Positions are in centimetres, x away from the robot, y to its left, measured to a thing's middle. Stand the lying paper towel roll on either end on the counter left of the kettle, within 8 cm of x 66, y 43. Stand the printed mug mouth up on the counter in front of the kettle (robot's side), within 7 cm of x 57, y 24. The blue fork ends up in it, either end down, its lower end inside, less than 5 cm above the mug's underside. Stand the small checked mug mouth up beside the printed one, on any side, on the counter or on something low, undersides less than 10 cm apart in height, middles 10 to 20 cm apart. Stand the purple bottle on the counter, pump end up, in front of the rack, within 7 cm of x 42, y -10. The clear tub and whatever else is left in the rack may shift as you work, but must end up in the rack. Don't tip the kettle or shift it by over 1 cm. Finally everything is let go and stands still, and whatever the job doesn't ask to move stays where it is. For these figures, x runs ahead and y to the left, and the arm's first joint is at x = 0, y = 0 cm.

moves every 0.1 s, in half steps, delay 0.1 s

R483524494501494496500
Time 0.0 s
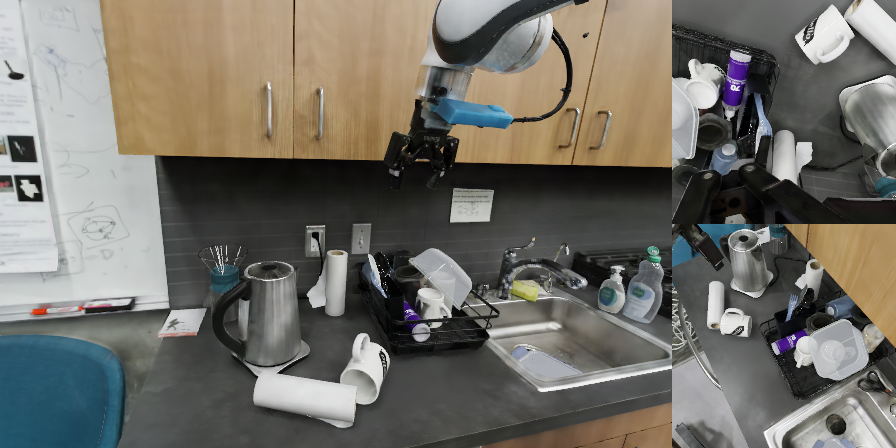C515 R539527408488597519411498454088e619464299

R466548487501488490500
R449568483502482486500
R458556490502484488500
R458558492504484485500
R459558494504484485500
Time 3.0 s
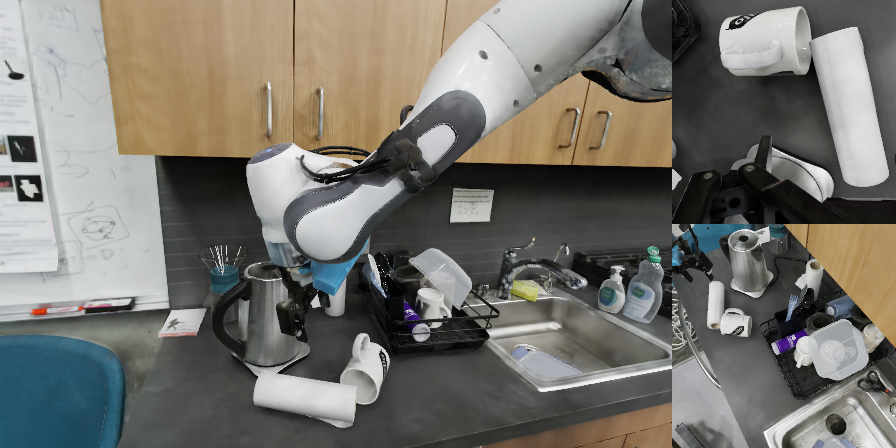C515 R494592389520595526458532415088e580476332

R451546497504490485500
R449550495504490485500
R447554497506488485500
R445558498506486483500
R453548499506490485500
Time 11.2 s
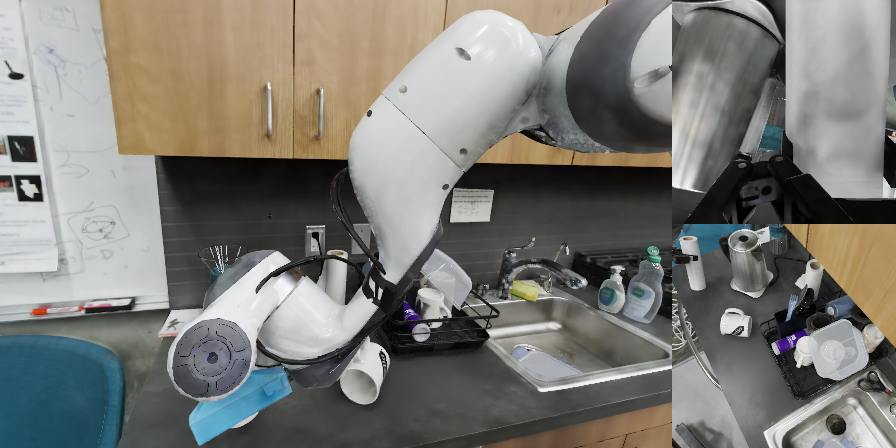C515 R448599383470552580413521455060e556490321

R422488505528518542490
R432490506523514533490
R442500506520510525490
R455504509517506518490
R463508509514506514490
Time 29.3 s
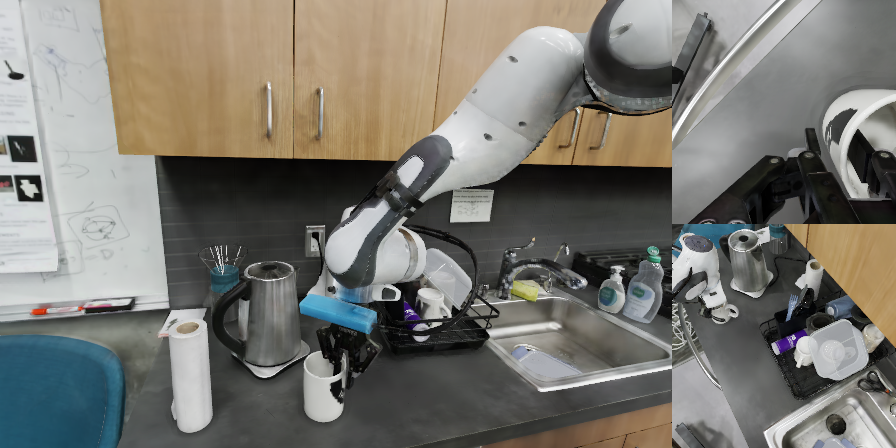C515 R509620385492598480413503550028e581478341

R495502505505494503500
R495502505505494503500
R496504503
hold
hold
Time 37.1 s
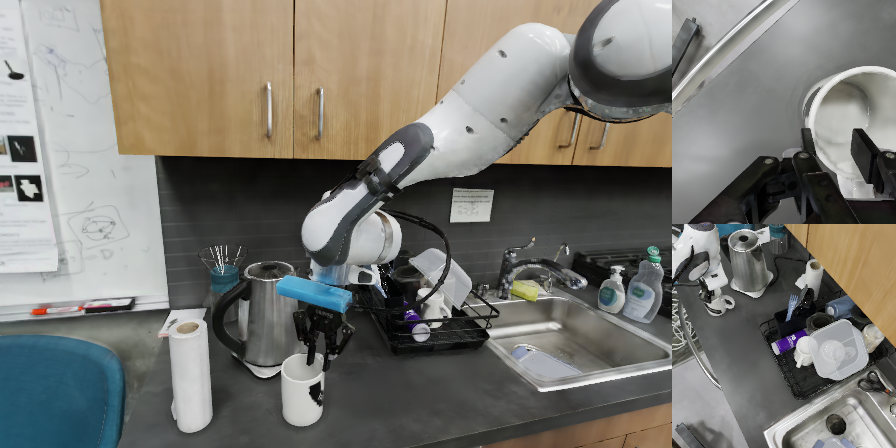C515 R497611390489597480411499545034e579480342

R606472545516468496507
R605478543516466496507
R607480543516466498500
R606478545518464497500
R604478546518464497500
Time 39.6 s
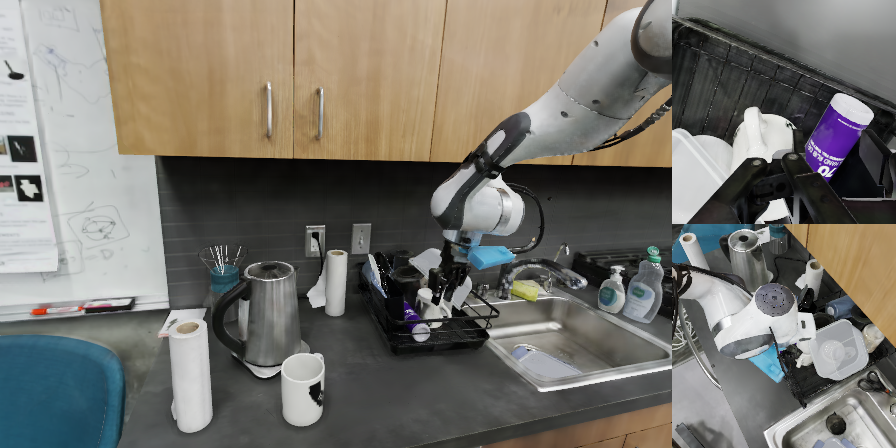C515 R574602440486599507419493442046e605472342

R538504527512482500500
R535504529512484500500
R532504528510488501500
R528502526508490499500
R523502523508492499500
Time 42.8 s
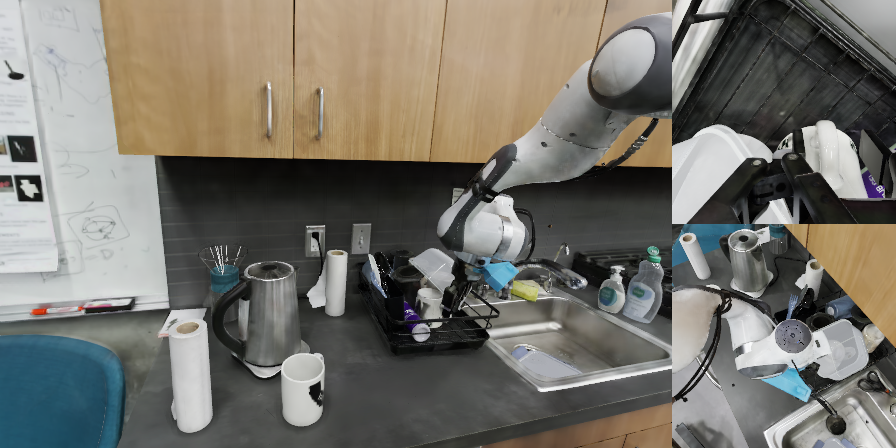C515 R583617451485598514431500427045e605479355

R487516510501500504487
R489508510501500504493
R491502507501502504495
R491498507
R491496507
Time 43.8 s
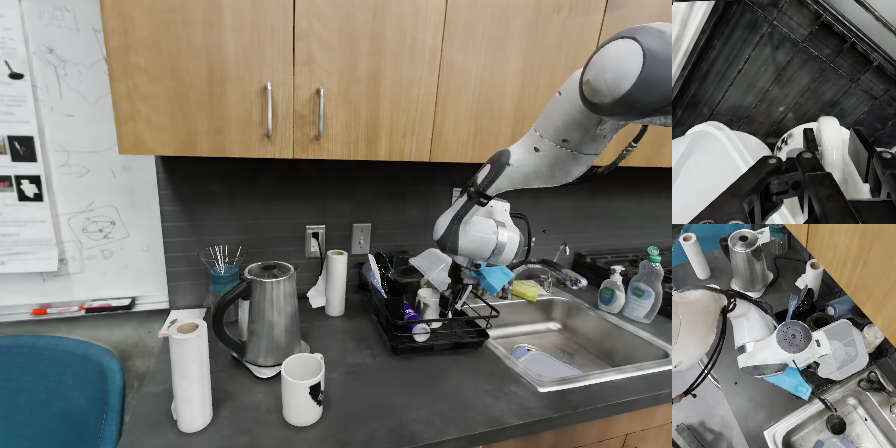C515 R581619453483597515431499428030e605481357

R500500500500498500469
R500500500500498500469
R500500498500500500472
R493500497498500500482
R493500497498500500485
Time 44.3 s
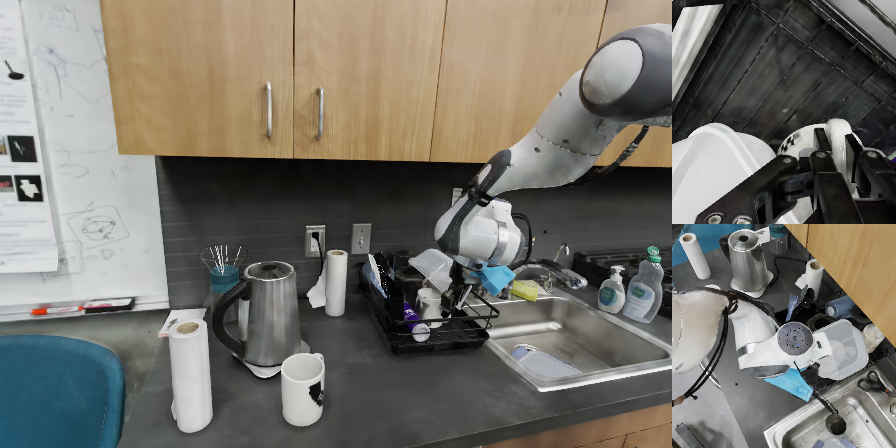C515 R582619453483597515431500428015e605481357

R493500497498500500485
R493500497498500500485
R493500497
R493500497
R493500497
R493500497
R497494490499496496490
R500488484501494490490
R505482475500490486490
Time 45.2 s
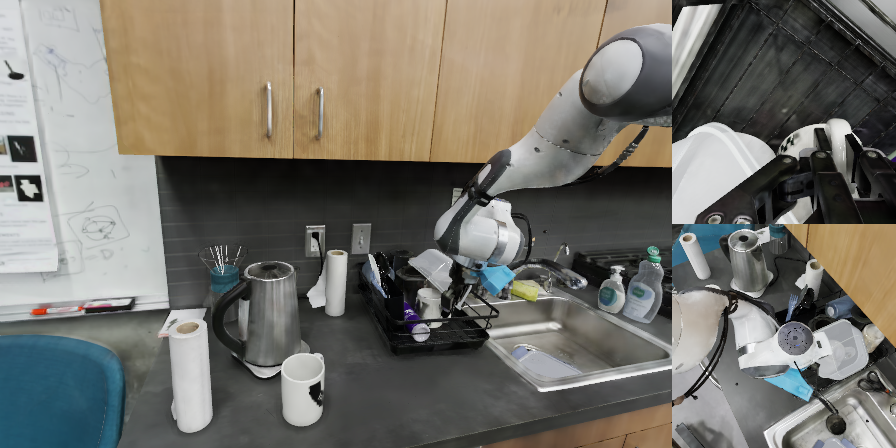C515 R582619453484598515431500427015e605481357

R508476469501488482490
R511472462501488482490
R514470456501488480490
R515462451503486481490
R517454451505486481490
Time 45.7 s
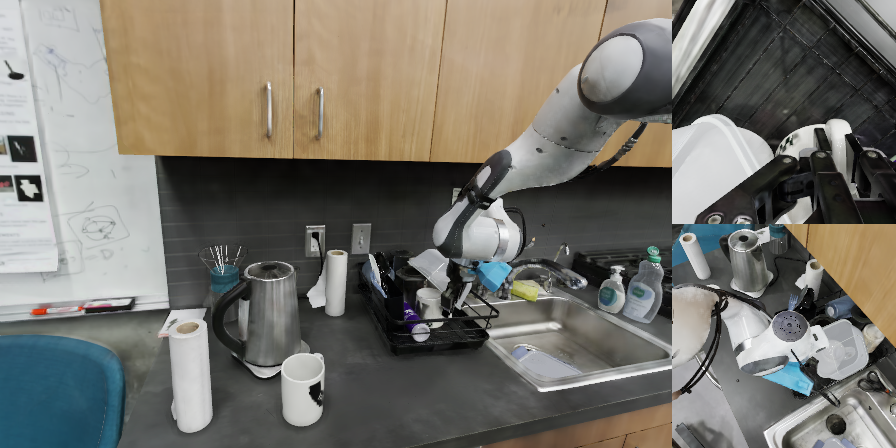C515 R582617452492599515437506423015e603480355

R516458459504490487490
R516462469505494491490
R515468478503498495490
R514472484
R514474488
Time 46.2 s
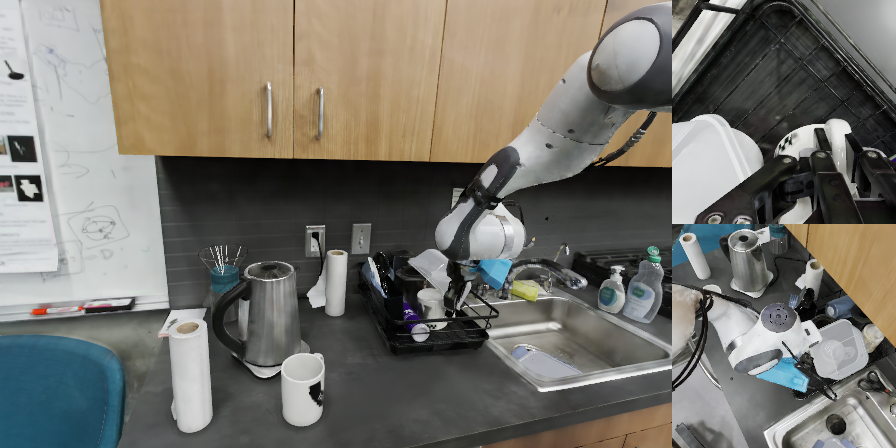C515 R583615448497599515441510420015e602477351

R512474488
R513476490
R513482494
R512488498
R510498503
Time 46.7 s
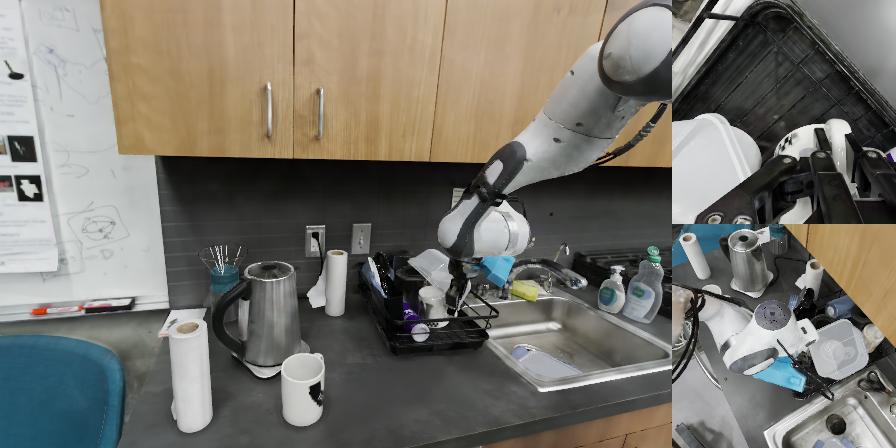C515 R583612446497599516442511420015e602475348

R507504505
R503506506
R499506506
R499506506
R499506506
R499506506
R499506506
R499504508
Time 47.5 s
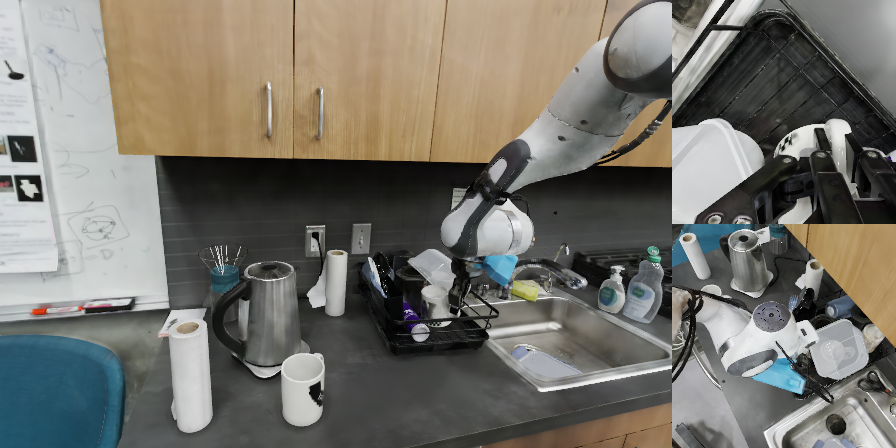C515 R585611445498599516441512420015e603475347

R497504508
R497502508
R497500507
R499500504
R499498504
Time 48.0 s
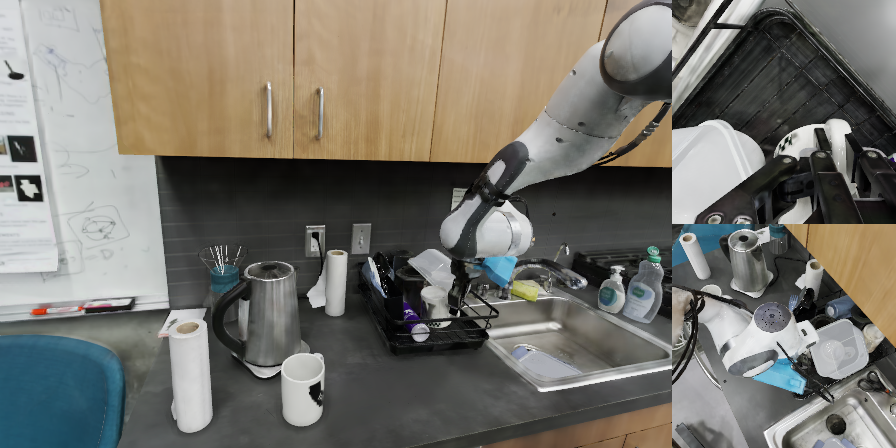C515 R585612446498599516441512420015e603475348

hold
hold
R499482496503492495490
R499464492507486493490
R496444488509484493490
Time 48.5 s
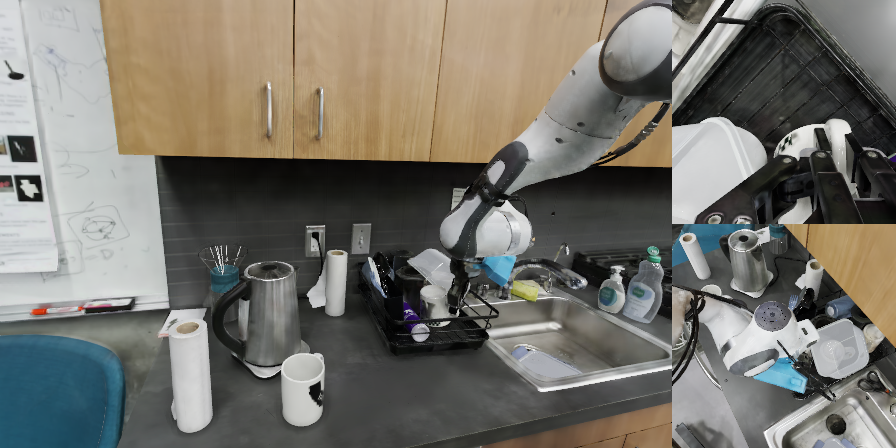C515 R584611447499599517443513419015e603475347

R495426480507484495490
R498410470501498506490
R500400458494510515490
R495404440490510512490
R488410429491504505490
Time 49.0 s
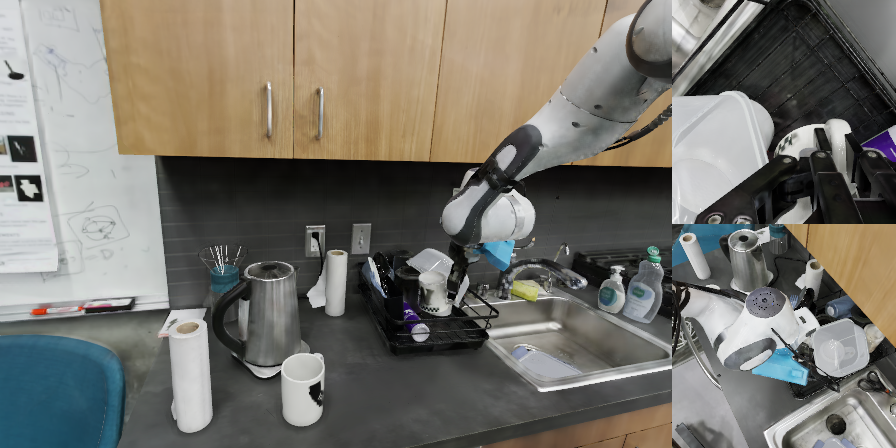C515 R582600447498598520446516418015e605471341

R480438414494490489490
R470462403498480474490
R465482398503474465490
R465490398504472461490
R470492401504470459490
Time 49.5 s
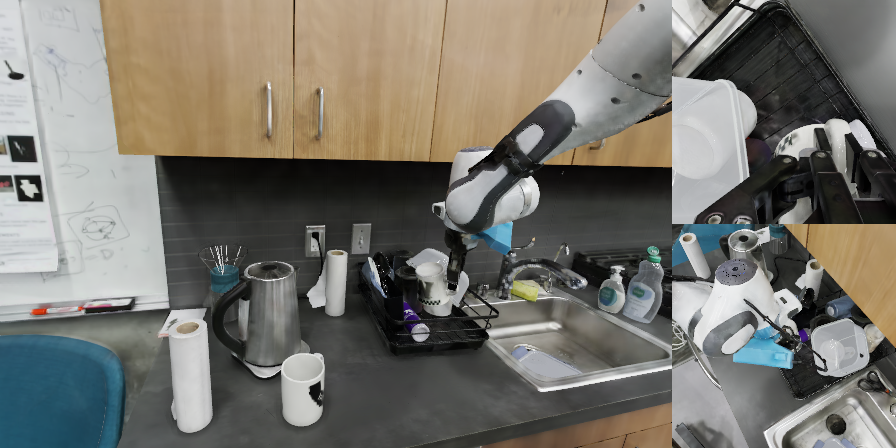C515 R577590437508597521456522413015e607467329

R474488407504470459490
R477488412506470457490
R478486414506470457490
R476490419508470456490
R474490421508470456490
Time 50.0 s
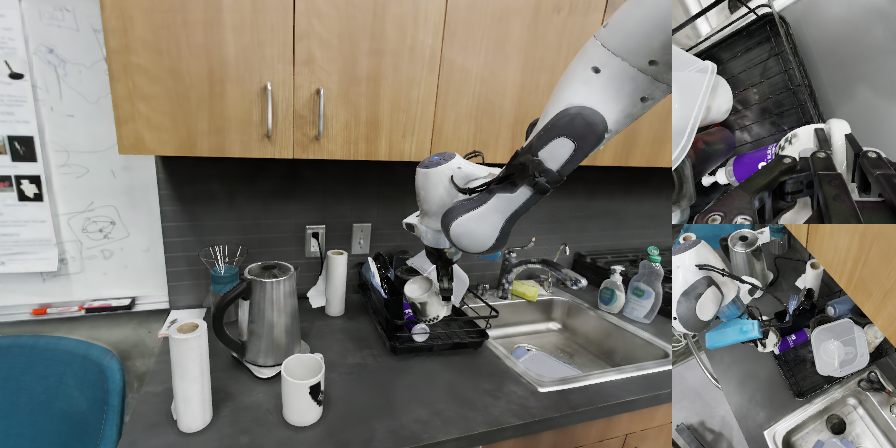C515 R569590424528591530483535408015e606466323

R475496423508470454490
R475498425508470454490
R474500429508470454490
R471504436509470452490
R469508440509470452490
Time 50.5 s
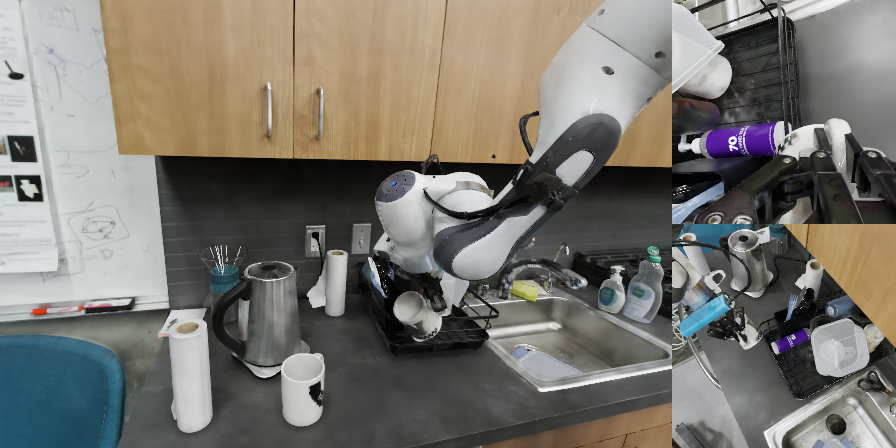C515 R561590411543580542512541410015e602466320

R465512442509470452490
R464514447509470452490
R461514451509472452490
R458516458509472450490
R454516460509472450490
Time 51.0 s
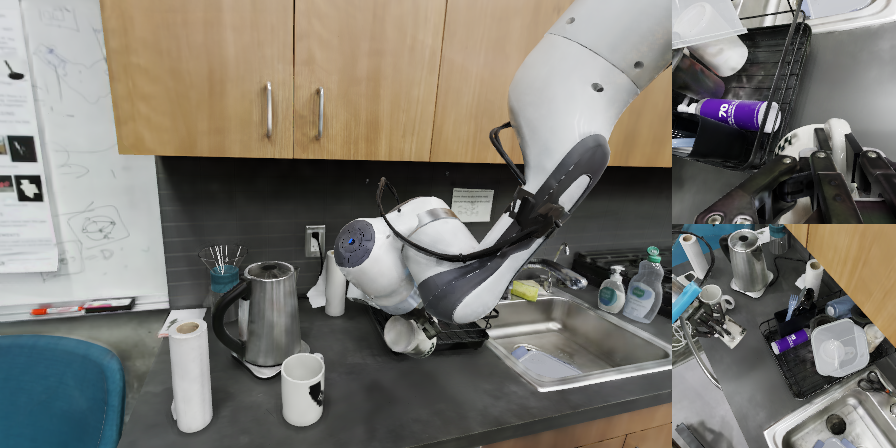C515 R552593400552563557542539418015e594468323

R452520464509472450490
R451522467511470450490
R449526471511470450490
R450528473511470448490
R448530477511472448490
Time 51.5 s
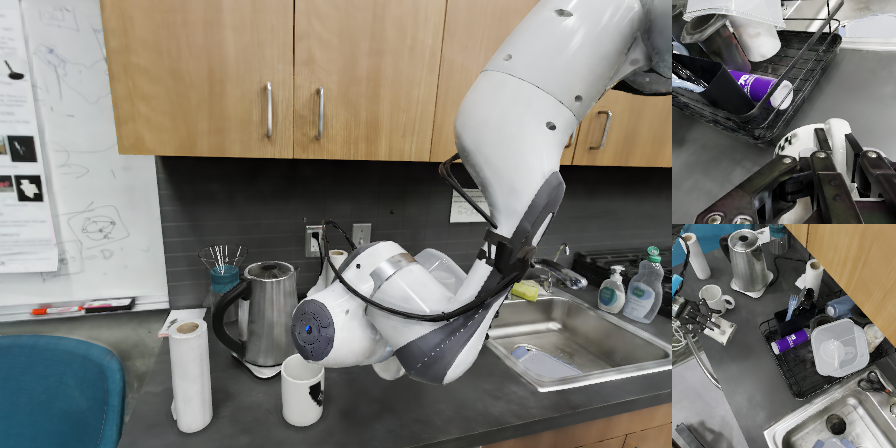C515 R541597393553545572567529432015e580475329

R449532479510472446490
R447530481510472446490
R451528485511474448490
R464518487508480456490
R479518493507486467490
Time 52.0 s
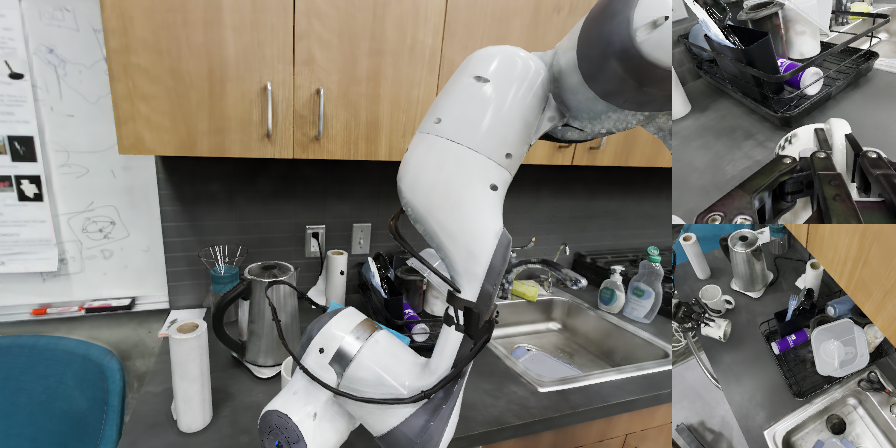C515 R530605389546528584585514449015e565486333

R492514499506492473490
R498508502507496477490
R503504504505496479490
R502502502505498481490
R504500499505498481490
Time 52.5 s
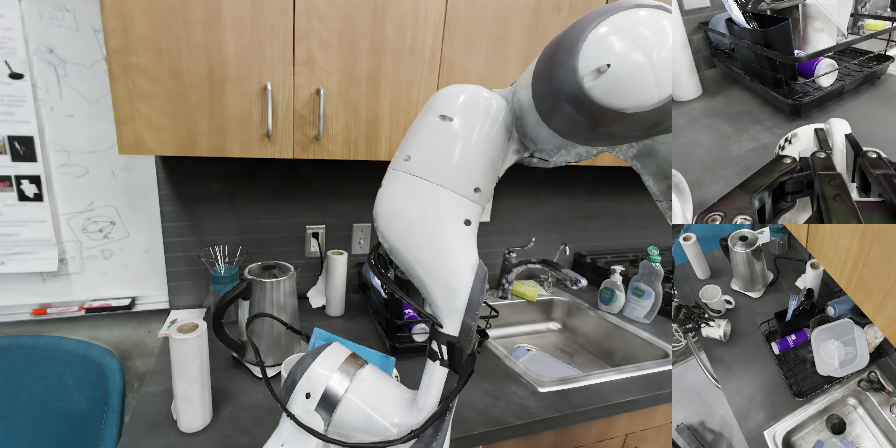C515 R526611388543523587589507454015e558493335

R504500499505498481490
R504500499505496481490
R506496499505498481490
R508490501506498483490
R510484501506500485490
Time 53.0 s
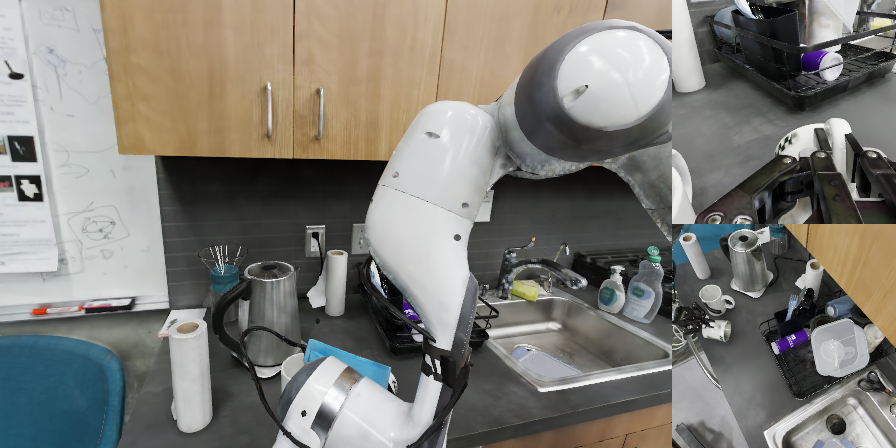C515 R525614388542521588590505456015e556496335

R510480503506500485490
R512478502506500487490
R512480500506500487490
R510484499505500489490
R508490497501500492490
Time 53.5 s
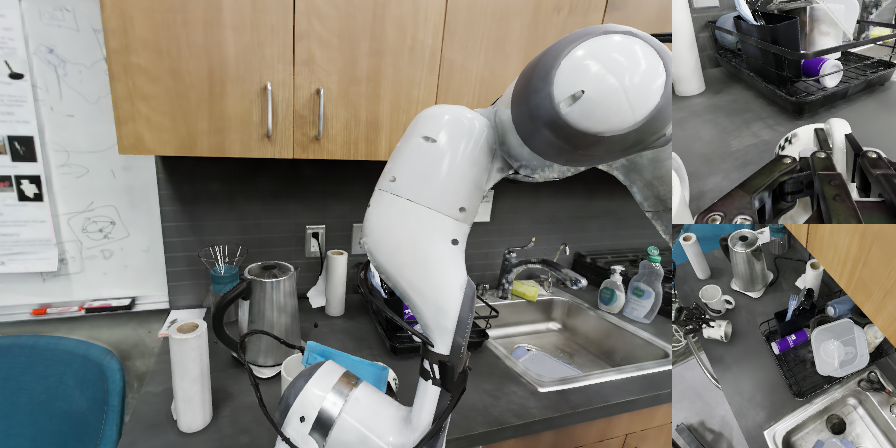C515 R525613388542518589590502457015e555497335

R508496497
R508498499
R508500499
R508500497
R506500497
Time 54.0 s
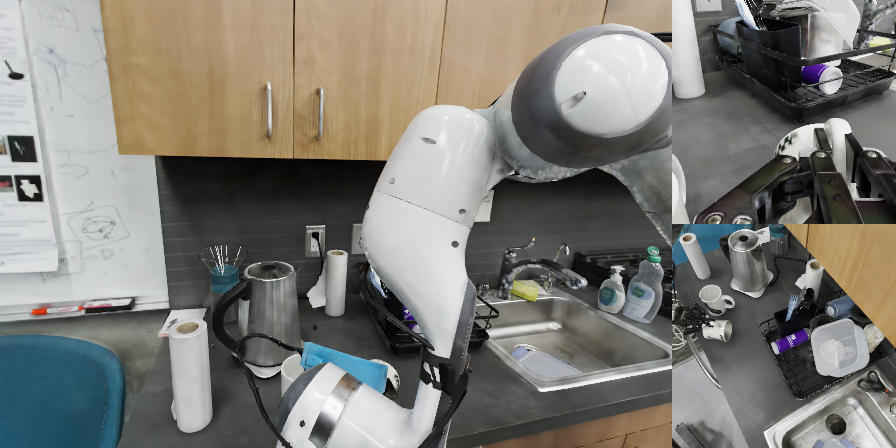C515 R525612388542516589590500457015e554497334

R506500497
R504500497
hold
hold
hold
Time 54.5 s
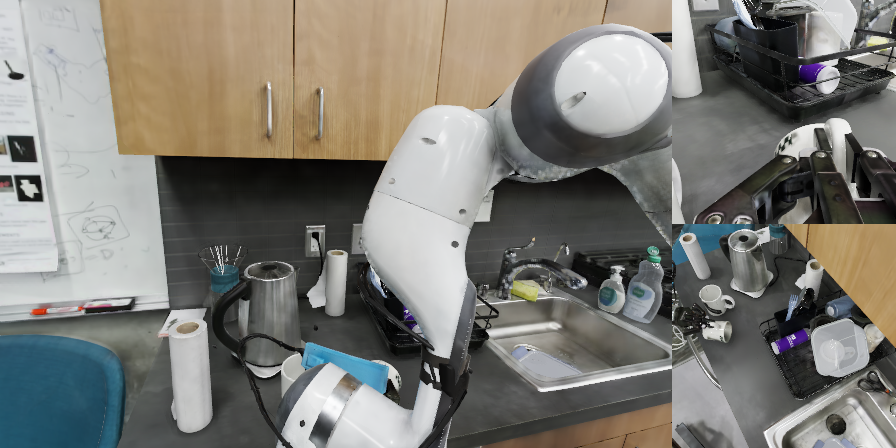C515 R526612388543516589590499457015e554497334

hold
R500506498502500500490
R497512496504500497490
R497520494506500497490
R495526495507500495490
R493532495507500495490
R490534497510500497490
R488528500508500499515
R488520504508502499515
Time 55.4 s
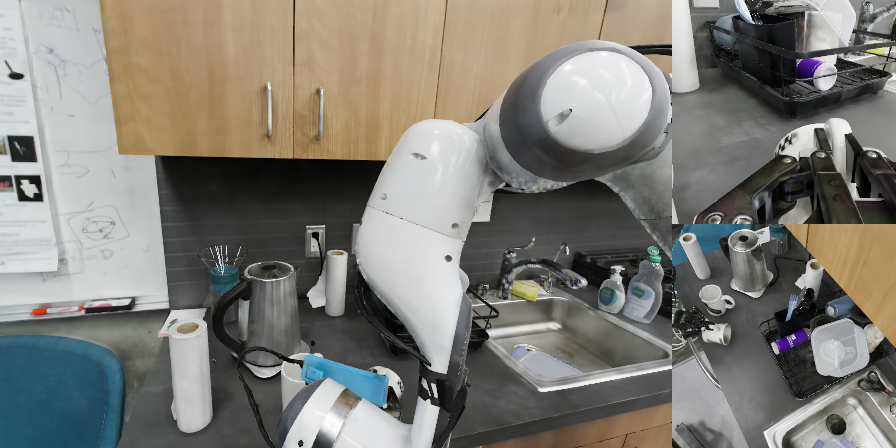C515 R527615386543514589590497457015e552500334

R489514506506502501515
R489508506506500501514
R490514503
R492518501
R494518501
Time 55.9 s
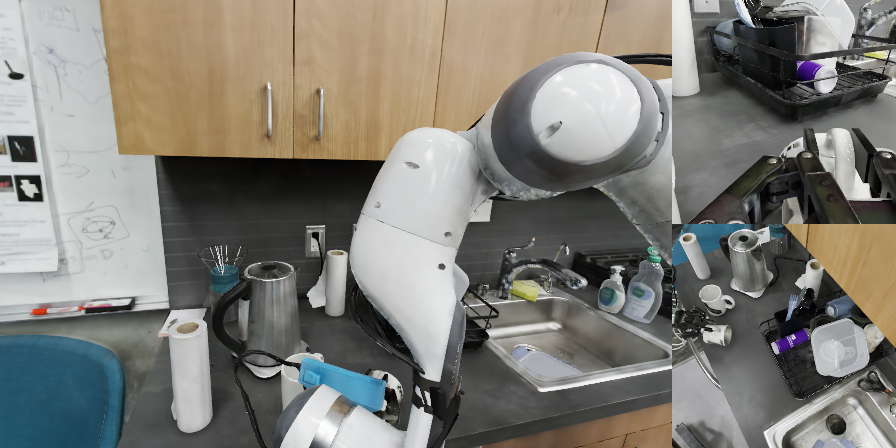C515 R526615387544511589590497456030e550502334

R494516501
R496510503
R496504503
R497500505
R496496503
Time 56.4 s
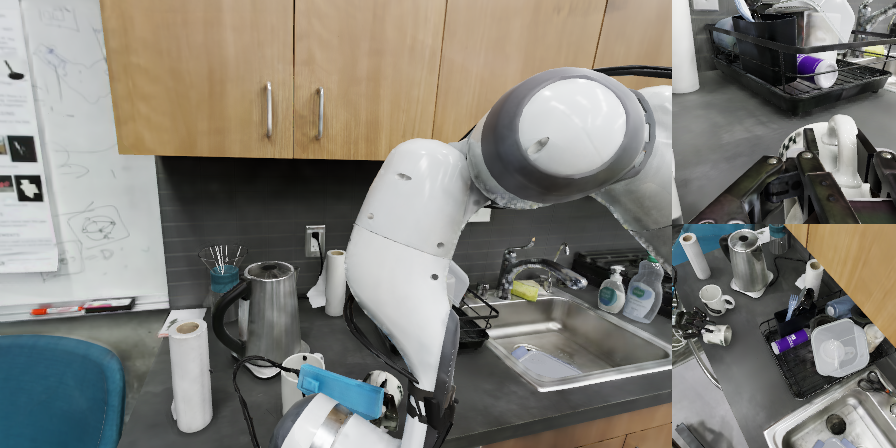C515 R526618387544511589590498456030e549504334

R498494502485498508500
R500492502472500514500
R500490502456500520500
R506488499447500524500
R514486496443500524500
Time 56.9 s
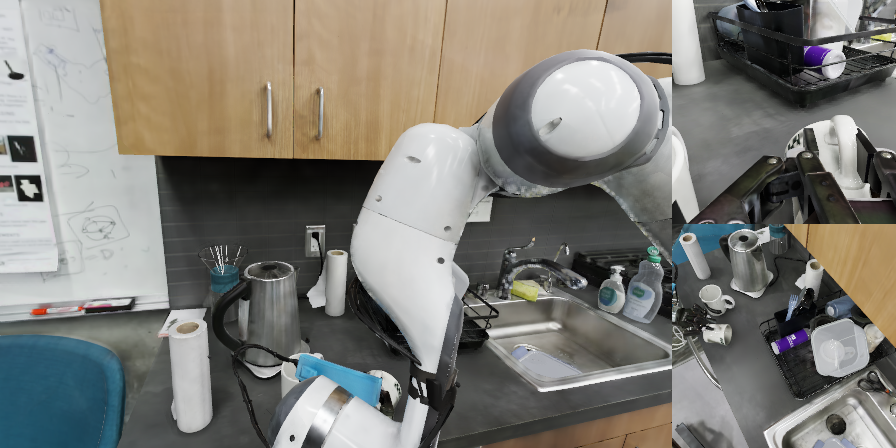C515 R523618388542521588590500457030e553500335

R523484491441500525500
R526484486443500522500
R526482484445500522500
R526482482445500522500
R523484480447498522500
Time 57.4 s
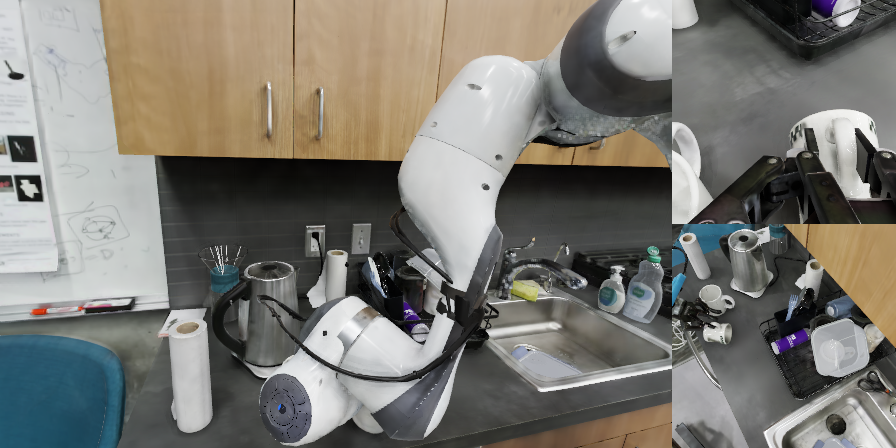C515 R522618389537554575590500456030e568485337

R521484479447498522500
R519486479447498524500
R517486479447498524500
R515486480449498524500
R515486480449496524500
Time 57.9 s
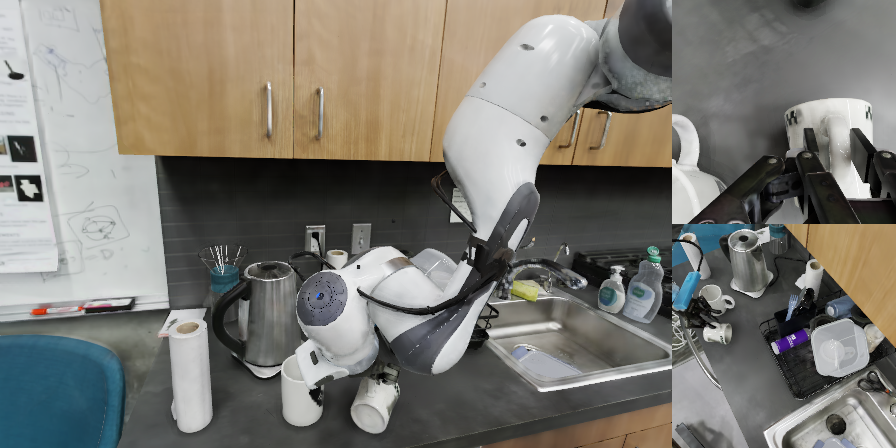C515 R523617389527580553589499455030e582476336

R511488480451496525500
R509488480451496525500
R510486482451496527500
R508486485453496527500
R506486487454496529500
